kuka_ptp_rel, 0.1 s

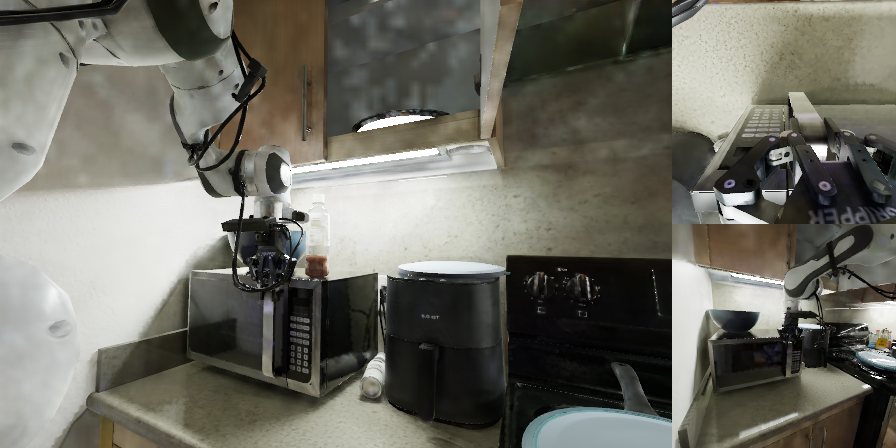R joints 11 13 7 -101 -2 114 25, 598 185 243, -1 -1 -100, 9 100 -1, 32. Camera -30 -286 359, 90 43 7, 43 -90 1

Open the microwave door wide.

PTP_REL {A1 0.79, A2 -2.56, A3 0.25, A4 -3.34, A5 0.66, A6 0.44, A7 4.17}
GRIP(0.3)
